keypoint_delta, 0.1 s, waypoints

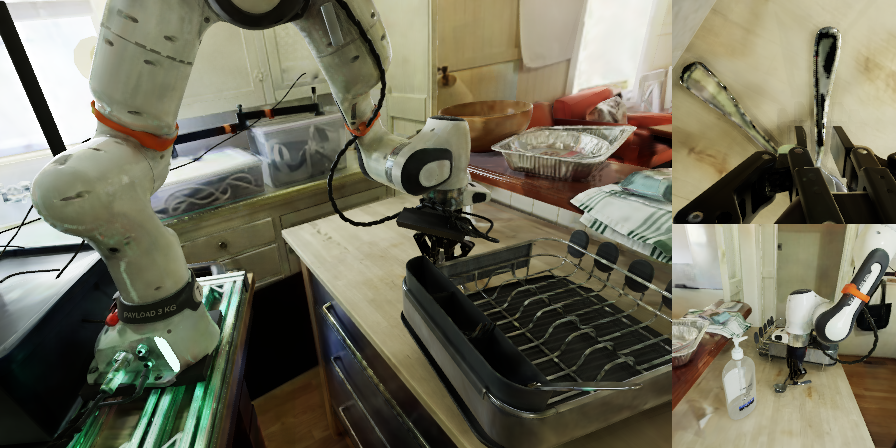R 190 482 705, -1 100 1, -79 -2 61, 25. Camera 509, -5 43 90, 99 11 0

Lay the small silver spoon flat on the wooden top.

R500504502499500498507502493
